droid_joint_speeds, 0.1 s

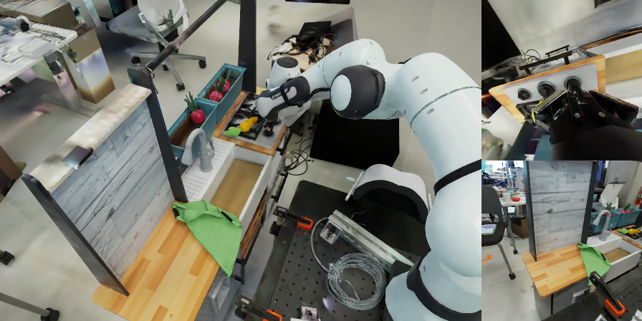R joints -51 78 9 -61 -13 150 -27, 552 -547 46, 15 -12 -98, 23 97 -8, 10. Camera 245 361 914, 29 -60 -74, -90 -43 0

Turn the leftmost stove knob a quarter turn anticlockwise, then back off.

[0.00, 0.02, 0.01, 0.05, -0.05, -0.07, -0.15, 1.00]
